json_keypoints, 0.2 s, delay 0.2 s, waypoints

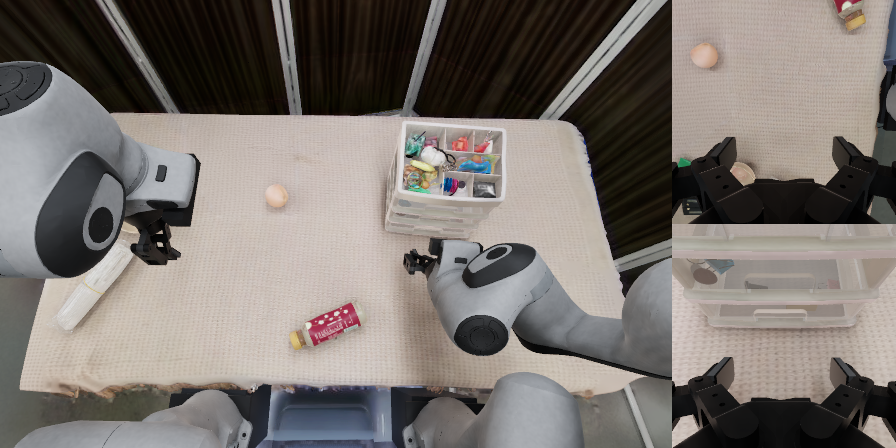R 363 -231 73, 59 -4 -81, -8 -100 0, 85. L 332 246 309, 1 0 -100, -100 -1 -1, 85. Camera 131 -19 860, 36 1 -93, 2 -100 -1
{"right": {"points": [292.9, -225.6, 170.0, 367.6, -178.6, 73.1, 359.3, -283.3, 72.9]}, "left": {"points": [330.3, 246.3, 428.7, 279.6, 245.7, 308.0, 384.5, 246.7, 309.5]}}

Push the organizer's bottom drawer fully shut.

{"right": {"points": [293.3, -226.9, 169.9, 367.1, -180.4, 72.4, 359.2, -284.3, 72.6]}}
